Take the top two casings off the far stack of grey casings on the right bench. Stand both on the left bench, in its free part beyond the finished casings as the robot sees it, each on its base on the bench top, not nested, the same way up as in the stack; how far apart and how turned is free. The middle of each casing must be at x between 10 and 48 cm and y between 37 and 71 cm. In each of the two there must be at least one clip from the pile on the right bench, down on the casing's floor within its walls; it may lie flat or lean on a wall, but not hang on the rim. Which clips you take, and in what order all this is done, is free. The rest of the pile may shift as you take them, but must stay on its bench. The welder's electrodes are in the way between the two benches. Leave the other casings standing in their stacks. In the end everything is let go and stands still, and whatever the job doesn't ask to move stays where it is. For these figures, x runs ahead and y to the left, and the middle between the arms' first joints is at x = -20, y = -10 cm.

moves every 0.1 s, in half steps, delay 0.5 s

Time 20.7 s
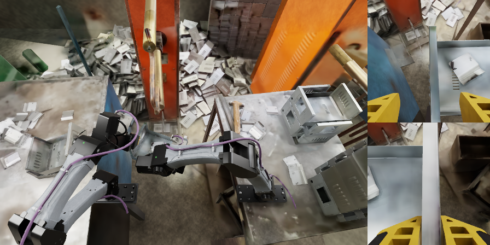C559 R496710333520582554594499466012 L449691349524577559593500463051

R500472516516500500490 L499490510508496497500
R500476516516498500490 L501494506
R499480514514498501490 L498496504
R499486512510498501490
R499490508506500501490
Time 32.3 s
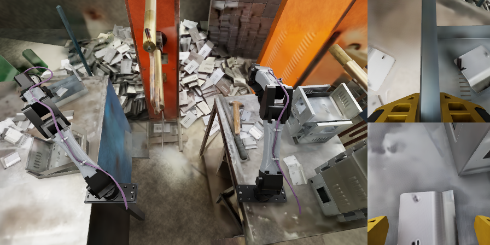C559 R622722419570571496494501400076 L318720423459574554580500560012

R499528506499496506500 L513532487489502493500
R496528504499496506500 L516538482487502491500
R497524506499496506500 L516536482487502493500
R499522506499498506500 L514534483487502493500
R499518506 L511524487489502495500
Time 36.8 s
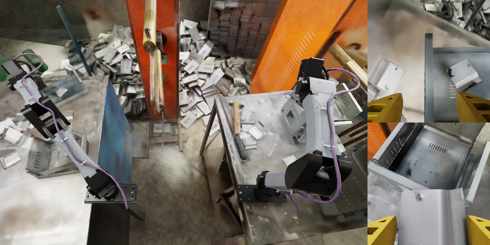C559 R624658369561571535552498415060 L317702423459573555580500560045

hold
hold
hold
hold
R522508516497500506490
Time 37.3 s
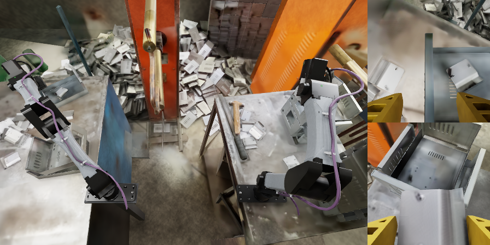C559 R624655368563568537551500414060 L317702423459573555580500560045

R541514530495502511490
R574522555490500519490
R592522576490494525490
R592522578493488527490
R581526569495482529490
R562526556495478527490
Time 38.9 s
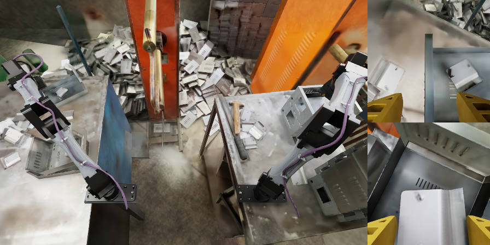C559 R660676385543588522553496415060 L317702423459573555580500560045

R495534515503490508490
R495522515505492508514
R495520513505492508513
R493522509503492510509
R491522507501492510500
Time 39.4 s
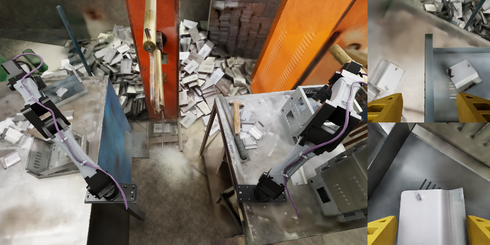C559 R661688387537590524560497420060 L317702423459573555580500560045

R492520505501494510500
R494516503499494506500
R496510500
R498504500
hold
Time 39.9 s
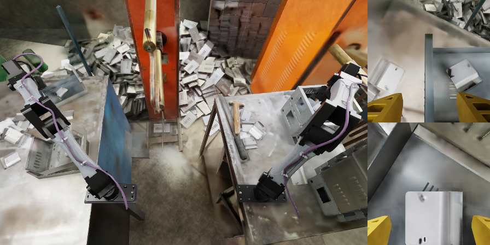C559 R661689389536589527562499421071 L317702423459573555580500560045

hold
R500476498
R500450498500496502500
R507410487496478504500
R512374475494458505500
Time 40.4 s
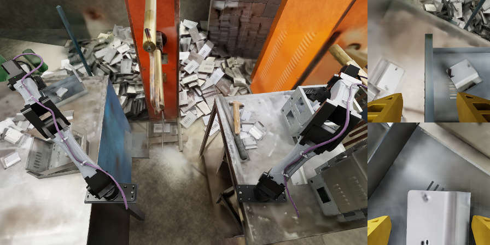C559 R660691389533590527564499423071 L317702423459573555580500560045

R492374461496440502500
R459396448496428500500
R421438453496428502500
R406440465506434497500
R393430470517436492500
R389430471525436490500
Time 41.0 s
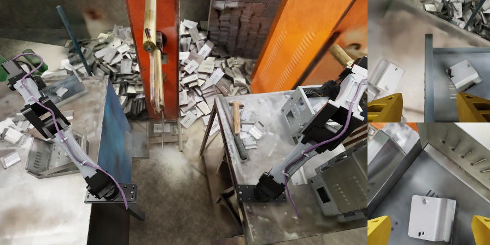C559 R664677389531589533572501430071 L317702423459573555580500560045

R389436478531434489500
R394442486535434489500
R401454491535436491500
R405464491535440493500
R431492497529456493500
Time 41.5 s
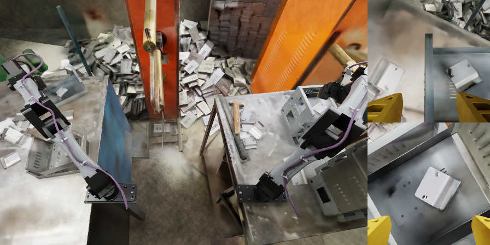C559 R654670382515590541593502463071 L317702423459573555580500560045

R458514500524472494500
R480526506517484492500
R493526509515492492500
R499512508515496491500
R499502508517498490500
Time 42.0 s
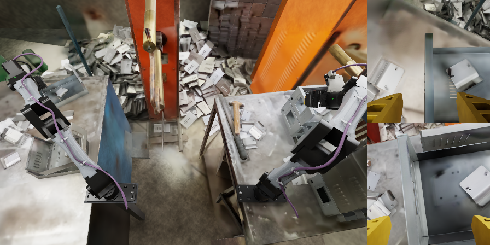C559 R633668377495582557600505502071 L317702423459573555580500560045

R499482508517498490500
R499468508515498491500
R499460506513498491500
R496462504511498493500
R494464503512498495500
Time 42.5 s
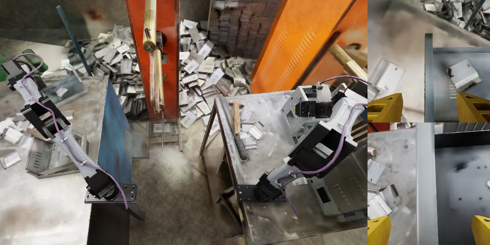C559 R631681376491581558600506507071 L317702423459573555580500560045

R494464501512498495500
R494468501510498495500
R496478500506498497500
R500492502
hold
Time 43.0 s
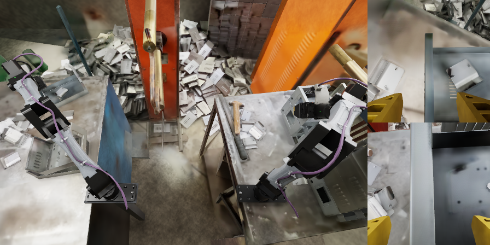C559 R632682377492580559600504508071 L317702423459573555580500560045

hold
hold
hold
hold
hold
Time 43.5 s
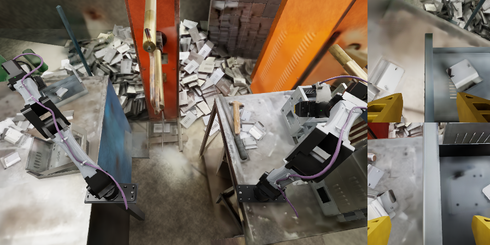C559 R630678377493577563600501509071 L317702423459573555580500560045

hold
R500504500
R500506498
R500506498
R498506498
R498504498
R498504498
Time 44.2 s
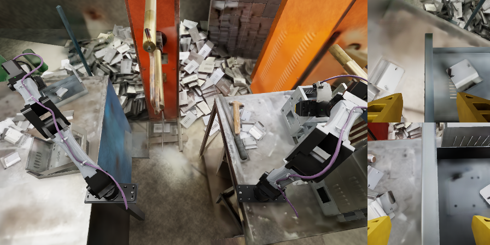C559 R631677378494577563600501509071 L317702423459573555580500560045

hold
R498502498500500500460
R498502498500500500460
R498502500500500500460
R498502500500500500467
R498502498500500500478
R502502500500502498489
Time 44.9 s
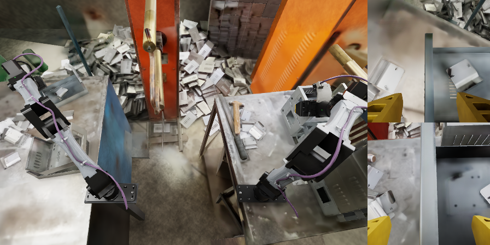C559 R631677377493577563600501509052 L317702423459573555580500560045

R502502500500502498489
R502502500500502498489
R500478500
R500452500
R484432498
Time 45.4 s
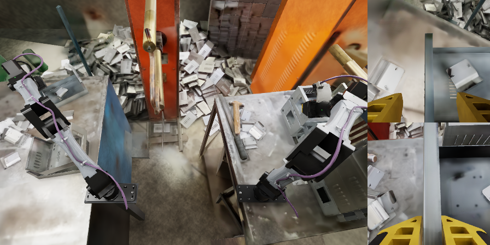C559 R631677377493577563600502509012 L317702423459573555580500560045

R468414497
R450410501505502493490
R432404503509500491490
R416392500513500489490
R409380499517500486490
R405368495521500484490 L508476497502500504500
R407360491524502482490 L517450492507500505500
R399350478524502482490 L541432484515500513500
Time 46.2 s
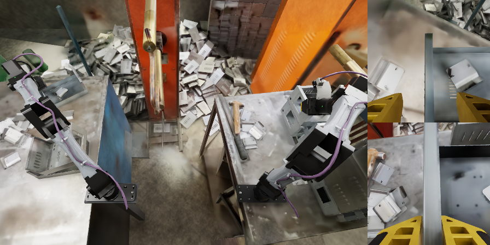C559 R624672376489582557599508508012 L317702423459573555580500560045

R392344464525502484490 L555404485528500521500
R384350447523496486490 L571392483541500532500
R381362435523492488490 L576388493552502539500
R385410413521470490490 L600398492554504543500
R394450398522452494490 L613402489556506543500
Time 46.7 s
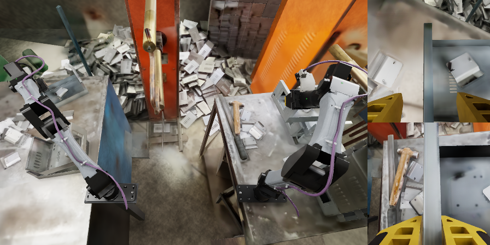C559 R600658373485583554599509513012 L321705420461576553580499560045

R415496394520436494490 L627400480550508535500
R424530401520422496490 L630392473545510530500
R439540428520422498490 L632390469532512521500
R445532451524426500490 L637402461519514514500
R446526463530422503490 L627426462507514505500
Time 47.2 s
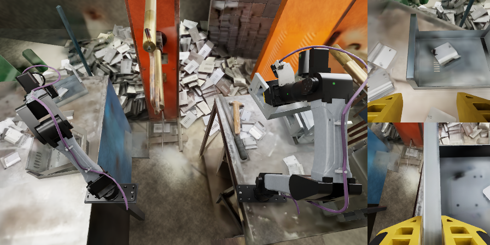C559 R570641358474581552593507536012 L343698409455560567583499556045

R442528461535416505490 L619456458494514499500
R430544459535402511490 L598490456481510492500
R420556458536390515490 L588516453471510489500
R411566470534382519490 L601530440465514487500
R404568485534378523490 L621532426459522488500
